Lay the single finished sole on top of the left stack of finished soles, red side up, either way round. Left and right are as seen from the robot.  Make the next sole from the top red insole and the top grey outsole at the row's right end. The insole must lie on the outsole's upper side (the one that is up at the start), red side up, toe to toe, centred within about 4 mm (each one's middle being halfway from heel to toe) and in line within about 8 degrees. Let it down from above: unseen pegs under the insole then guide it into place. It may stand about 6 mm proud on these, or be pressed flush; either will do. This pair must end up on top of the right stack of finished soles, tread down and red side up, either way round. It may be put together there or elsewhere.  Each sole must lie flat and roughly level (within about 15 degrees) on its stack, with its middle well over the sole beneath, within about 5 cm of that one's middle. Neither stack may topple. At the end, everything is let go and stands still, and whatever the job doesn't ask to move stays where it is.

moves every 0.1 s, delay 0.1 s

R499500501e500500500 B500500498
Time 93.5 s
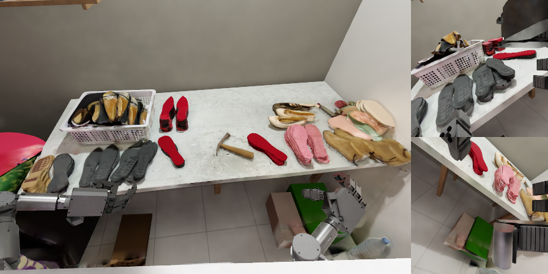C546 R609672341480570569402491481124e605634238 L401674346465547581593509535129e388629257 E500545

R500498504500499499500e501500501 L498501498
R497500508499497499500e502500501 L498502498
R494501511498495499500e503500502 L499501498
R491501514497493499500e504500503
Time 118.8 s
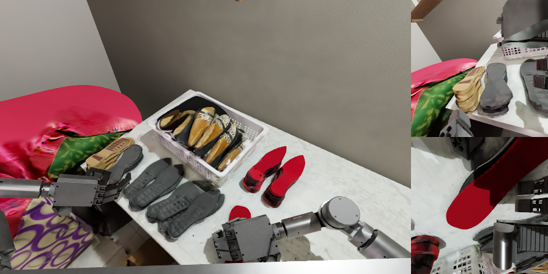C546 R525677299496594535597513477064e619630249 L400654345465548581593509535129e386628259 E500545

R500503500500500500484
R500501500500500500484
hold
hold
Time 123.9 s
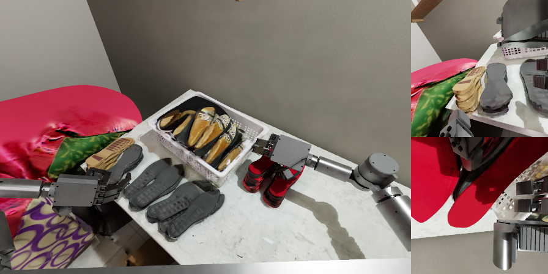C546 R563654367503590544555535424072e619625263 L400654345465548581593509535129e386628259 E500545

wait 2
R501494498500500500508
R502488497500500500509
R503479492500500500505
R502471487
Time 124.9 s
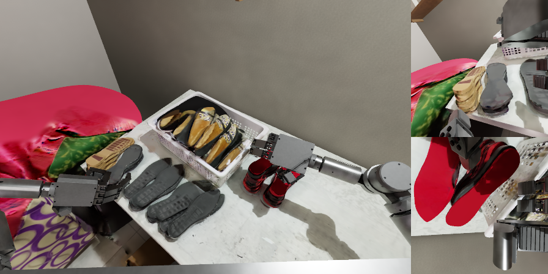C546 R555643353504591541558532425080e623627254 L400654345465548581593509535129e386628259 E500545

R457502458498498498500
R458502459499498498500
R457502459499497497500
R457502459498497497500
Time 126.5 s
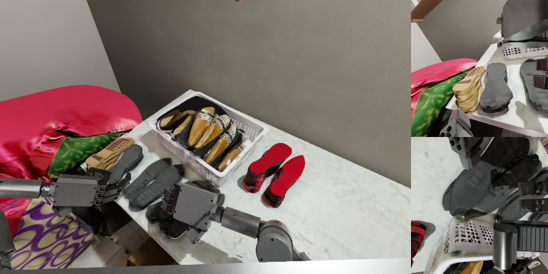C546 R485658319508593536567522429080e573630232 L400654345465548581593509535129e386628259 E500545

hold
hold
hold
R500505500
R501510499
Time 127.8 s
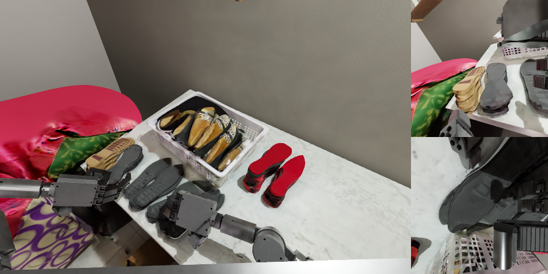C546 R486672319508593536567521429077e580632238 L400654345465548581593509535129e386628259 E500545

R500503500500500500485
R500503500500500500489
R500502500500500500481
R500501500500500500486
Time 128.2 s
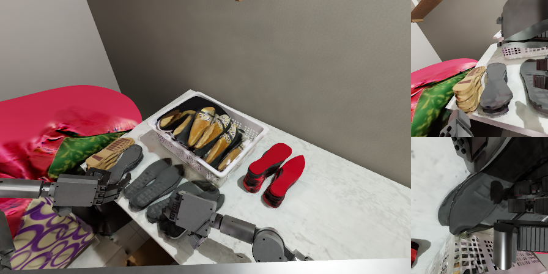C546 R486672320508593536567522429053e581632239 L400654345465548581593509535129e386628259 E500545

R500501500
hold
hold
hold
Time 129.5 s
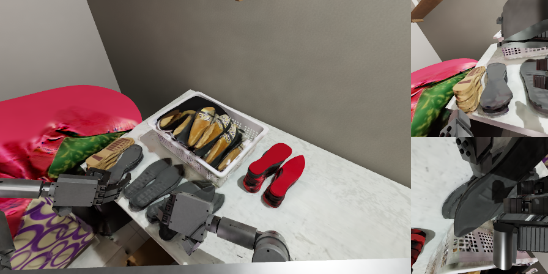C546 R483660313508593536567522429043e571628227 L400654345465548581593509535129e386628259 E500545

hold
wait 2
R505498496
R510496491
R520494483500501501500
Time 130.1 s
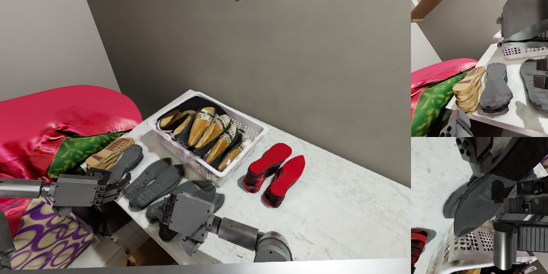C546 R485658311508593536567522429043e573628223 L400654345465548581593509535129e386628259 E500545

R528492476
R539490471499500502500
R547488469
R554490484500500502500
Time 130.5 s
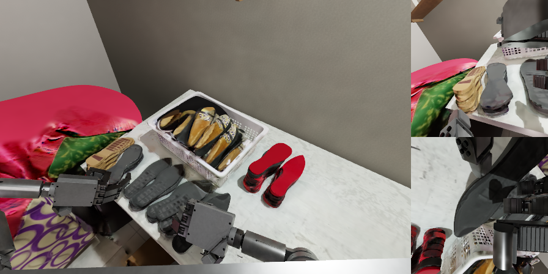C546 R501653300506593535565523428043e584629214 L400654345465548581593509535129e386628259 E500545

R560492500499500502500
R560494518500500502500e550507515
R556496528500500502500
R555495532
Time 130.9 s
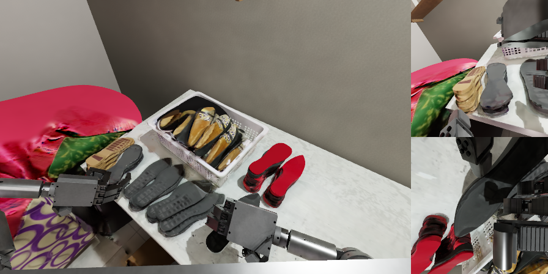C546 R523652304503594534565524428043e603630214 L400654345465548581593509535129e386628259 E500545

R555495533500500502500
R555496533
R554496531499500502500
R554496534499500503500
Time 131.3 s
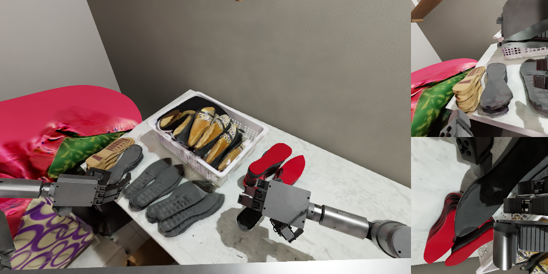C546 R547650318501594534564525427043e627627229 L400654345465548581593509535129e386628259 E500545

R553497535499500503500
R548497538
R544498542
R535499539500500502500
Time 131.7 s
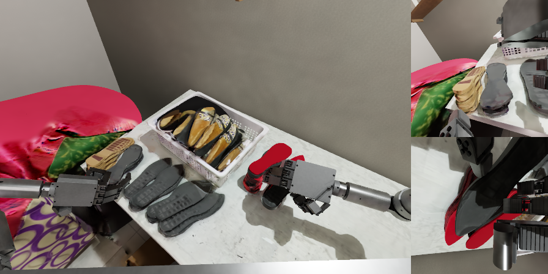C546 R571650337499594533563526427042e637622242 L400654345465548581593509535129e386628259 E500545

R527500532
R519499523
R513499515
R506500507
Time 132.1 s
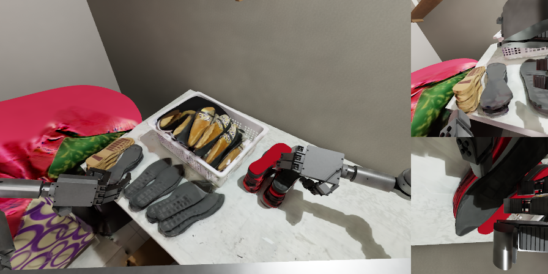C546 R579650348497594533563527427042e637620252 L400654345465548581593509535129e386628259 E500545

R501500502
hold
hold
R499505501500502499500
R498510502501504498500
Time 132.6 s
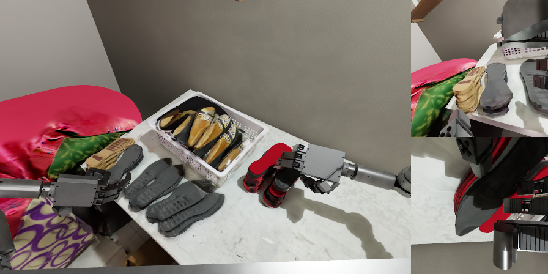C546 R580650349498594533562527426042e637620253 L400654345465548581593509535129e386628259 E500545

R498514502501504498500
R498515502501503499500
R498512500
R499509499
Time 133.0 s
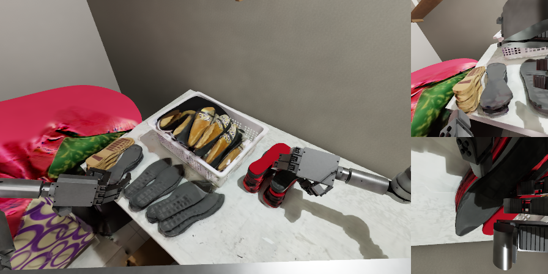C546 R579655349502594535560527425042e635621251 L400654345465548581593509535129e386628259 E500545

R500505500500500500521
R500501500500500500521
R501498499500500500519
R501497499500500500513
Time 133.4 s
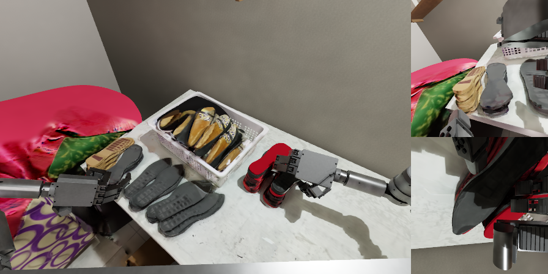C546 R579657349501594535559527424065e634622251 L400654345465548581593509535129e386628259 E500545

R500498500500500500506
hold
hold
hold
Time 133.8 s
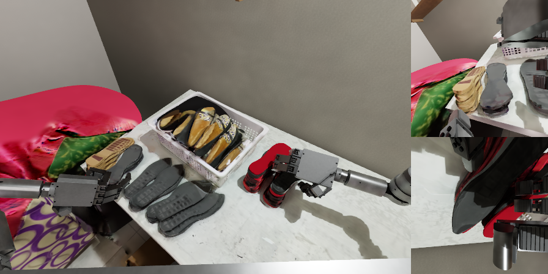C546 R579656349501594535559527424069e635621251 L400654345465548581593509535129e386628259 E500545

R501493499500500500507
R502486498500500500507
R506473496500499498507
R509463493499498496505
R511460493497496491510
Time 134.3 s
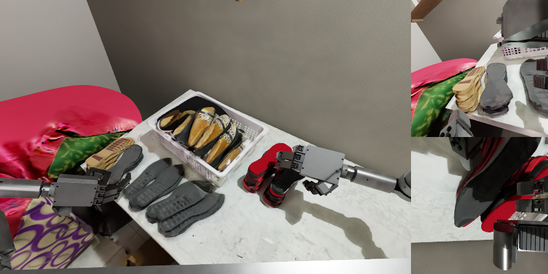C546 R581645347503594533561525425077e640617251 L400654345465548581593509535129e386628259 E500545

R513461493495494487509
R511471496497495489508
R507481497498497493505
R503492498499498497500
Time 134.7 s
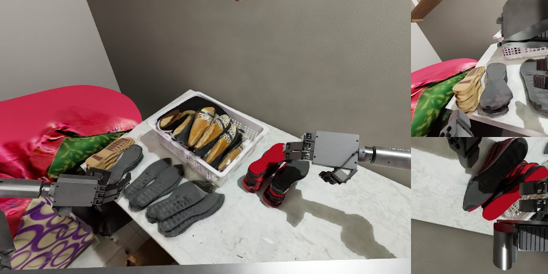C546 R585634345514595528568512428087e650608256 L400654345465548581593509535129e386628259 E500545

R501497500
R500500500
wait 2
R501501493500499500500
R503502486500497500500
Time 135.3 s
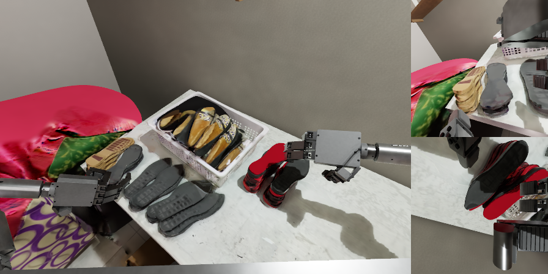C546 R586632344515595529569511429087e652606256 L399654345465548581593509535129e386628259 E500545

R505504472501494500500
R508506461501491500500
R510509448500489500500
R511509440500487501500
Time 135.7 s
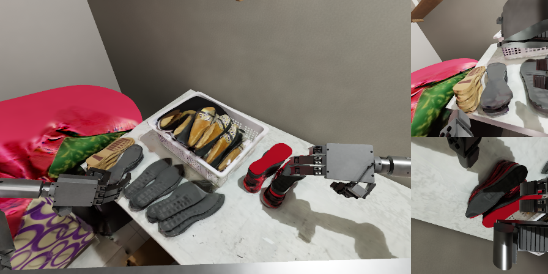C546 R589634328511594532578512438088e652608245 L399654345465548581593509535129e386628259 E500545

R512510436501486501500
R512509436501486500500
R512510434500486500500
R512509435501486501500
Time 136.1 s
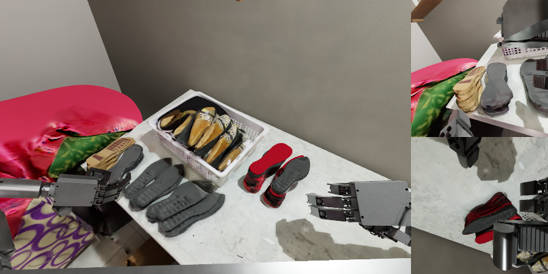C546 R595637304505593536588513454088e652608230 L400654345465548581593509535129e386628259 E500545

R512509434501486501500
R513509434500486500500
R513510434500486500500
R513510435501486501500
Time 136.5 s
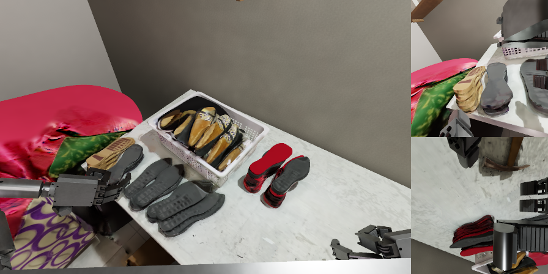C546 R601641277496592538595515474088e648606214 L400654345465548581593509535129e386628259 E500545

R514512436501487501500
R515514437500489500500
R517519440499492500500e495479468
R519523441499494500500e497476470
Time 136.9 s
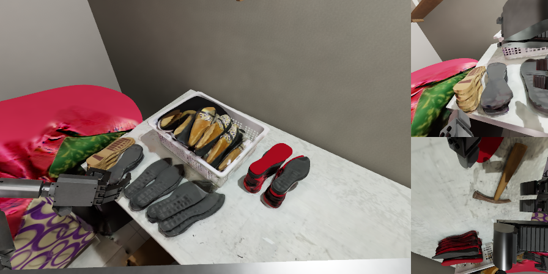C546 R608647247487591539598517493088e644602200 L400654345465548581593509535129e386628259 E500545

R518523450499497499500
R515522461
R511516474e503487491
R507510483e509484495
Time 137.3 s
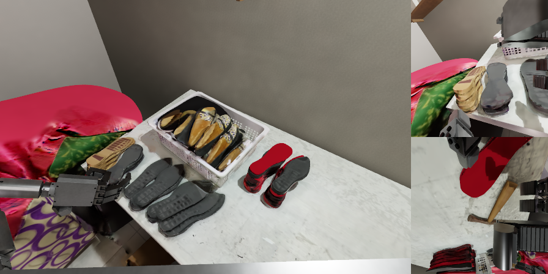C546 R615655232487591539599516496088e642597192 L400654345465548581593509535129e386628259 E500545

R504505491
R501502497
hold
hold
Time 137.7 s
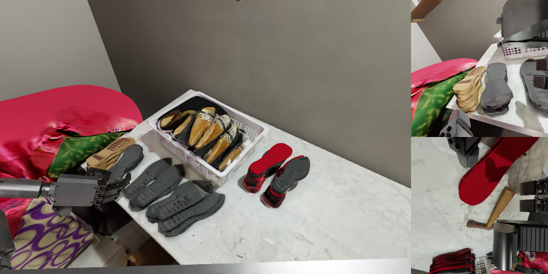C546 R616657228487592538599516496088e643594191 L400654345465548581593509535129e386628259 E500545

R499505500
R498510499
R496518498499501501500
R495525498e502506505
R497523499e504503506
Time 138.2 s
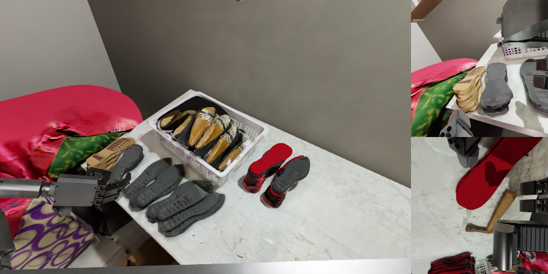C546 R614664228486592538598517495088e643596192 L400654345465548581593509535129e386628259 E500545

R500520499
R500515500
R500511500
R500506500500501500484
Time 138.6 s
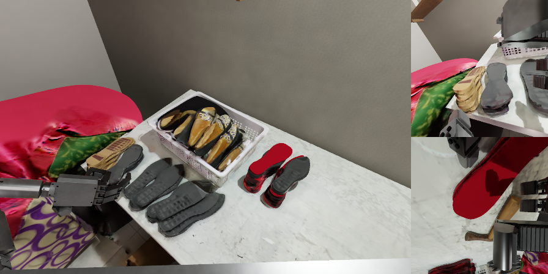C546 R614670227486592537598517495088e644597194 L400654345465548581593509535129e386628259 E500545

R500504500500501500484
R500503500500500500487
R500504500500500500489e505497502
R500502500500500500480e505497501
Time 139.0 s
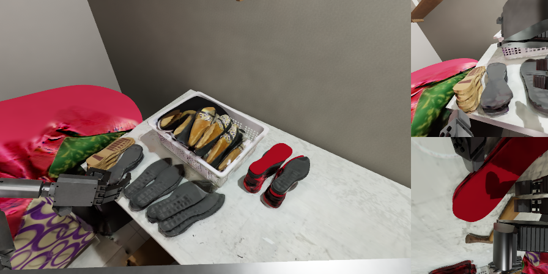C546 R614672227486592537598517494062e644598195 L400654345465548581593509535129e386628259 E500545

R500500500500500500485
hold
hold
hold
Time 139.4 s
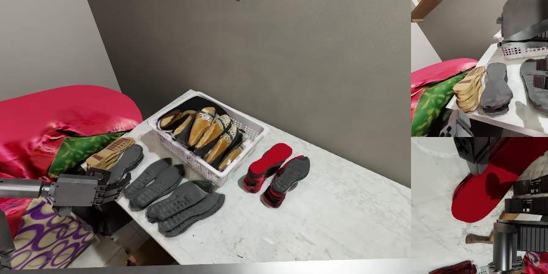C546 R614672227486592537598517494047e645597195 L400654345465548581593509535129e386628259 E500545

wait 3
R500494500
R500488500
R498479505
R496471511
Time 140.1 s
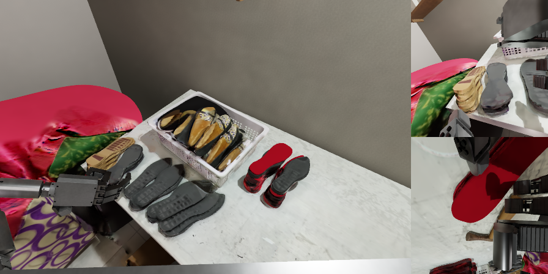C546 R614667228487592537598517494046e645595194 L400654345465548581593509535129e386628259 E500545

R494469516
R492471519
R493478516
R496486511
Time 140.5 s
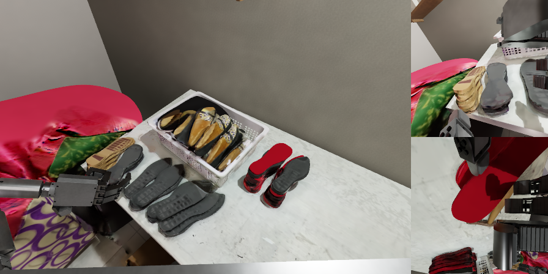C546 R611655235486592537598517494046e646592193 L400654345465548581593509535129e386628259 E500545

R499494505
Re497504499
Re496504499
hold
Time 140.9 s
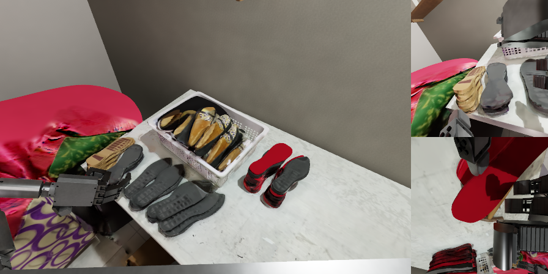C546 R611654236486592537598517494046e647592194 L400654345465548581593509535129e386628259 E500545

hold
hold
R499499507500501500500
R498499514500503500500
R496497527500506501500
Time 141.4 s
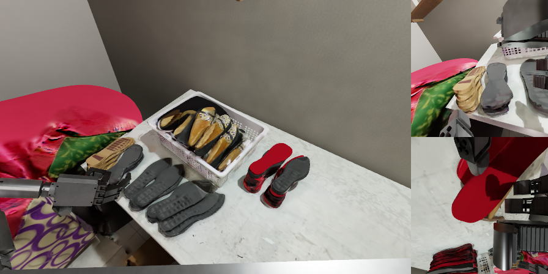C546 R610654239487592537598517492046e647593195 L400654345465548581593509535129e386628259 E500545

R495496538499509501500
R493494552500512501500
R491493561500513501500
R491493564500514502500e503519526
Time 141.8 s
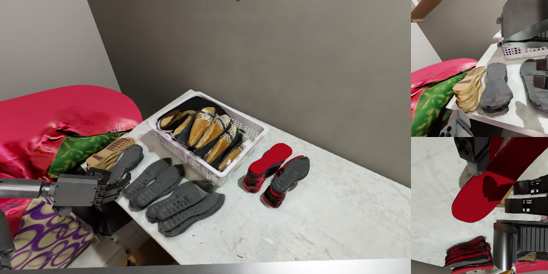C546 R607652260493593537595517475046e649598202 L400654345465548581593509535129e386628259 E500545

R491493565500514502500e502519527
R491492566500514502500
R492492566500515501500
R492493564500514501500
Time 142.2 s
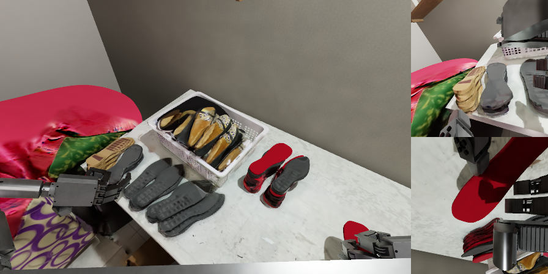C546 R603649287498593536587519455046e651604214 L400654345465548581593509535129e386628259 E500545

R491492566499514502500
R491492566499515502500
R492493564500514501500
R489494565500513501500
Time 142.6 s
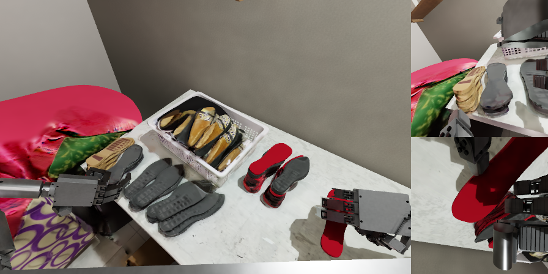C546 R598646315504594534575520437046e652608229 L400654345465548581593509535129e386628259 E500545

R486495565500512501500e495510542
R482498562500509500500e492510545
R479499562501507500500
R481500552501505500500
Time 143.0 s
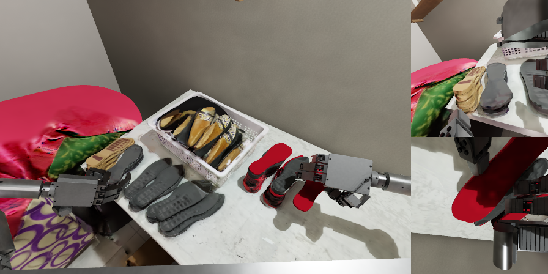C546 R591646338508594532566519427046e650611244 L400654345465548581593509535129e386628259 E500545

R483500543500504501500
R487500530
R492500520
R497499509
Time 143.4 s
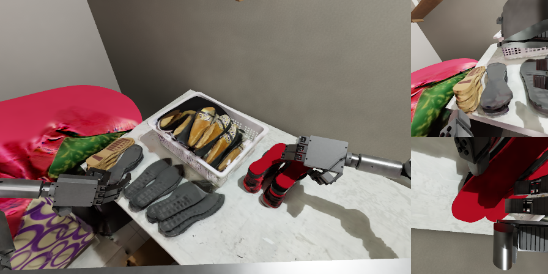C546 R585646354509594532562520424046e646612257 L400654345465548581593509535129e386628259 E500545

R499499502
hold
hold
R500506500500501500500
R501512501
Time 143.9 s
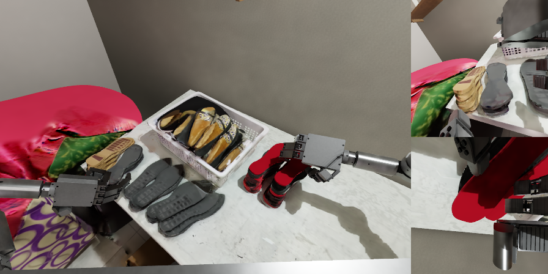C546 R584646355509594532562520424046e645612259 L400654345465548581593509535129e386628259 E500545

R501514501
R500512500
R499510500
R499508500
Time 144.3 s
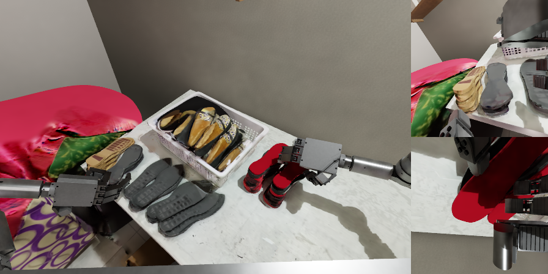C546 R585652356509594532562520424046e643614259 L400654345465548581593509535129e386628259 E500545

R499503500
hold
R500500500501500499523
R500500500500500499523
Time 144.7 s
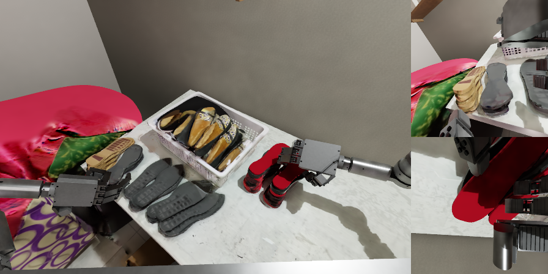C546 R584653356509594532562520424056e642614259 L400654345465548581593509535129e386628259 E500545

R500498500500500500520
R500496500500500500513
R500498500500500500506
hold
